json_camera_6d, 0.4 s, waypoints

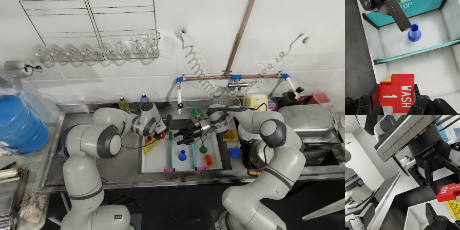R 17 154 1279, -93 36 -7, -23 -42 88, 88. L -77 125 1375, 17 50 85, -19 86 -47, 60. Camera 1250, 0 -56 -83
{"right": {"position": [0.017, 0.154, 1.279], "rotation": [-0.283, -0.835, -0.472, -0.226, -0.420, 0.879], "gripper": 0.088}, "left": {"position": [-0.077, 0.125, 1.375], "rotation": [0.966, 0.082, -0.247, -0.193, 0.860, -0.472], "gripper": 0.060}}

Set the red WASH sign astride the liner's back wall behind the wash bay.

{"right": {"position": [0.017, 0.154, 1.279], "rotation": [-0.284, -0.835, -0.472, -0.226, -0.420, 0.879], "gripper": 0.088}, "left": {"position": [-0.091, 0.153, 1.355], "rotation": [0.940, -0.286, -0.185, 0.137, 0.814, -0.564], "gripper": 0.020}}
